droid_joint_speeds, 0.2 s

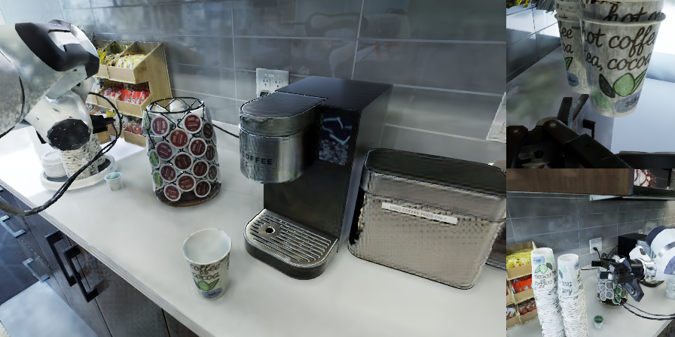R joints 94 -65 -65 -146 96 160 -154, 455 298 355, 30 94 18, -95 31 1, 87. Camera 175 -558 474, 70 53 -48, 59 -80 -2

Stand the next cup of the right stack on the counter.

[0.37, 0.20, -0.11, 0.26, 0.39, -0.03, -0.32, 0.00]
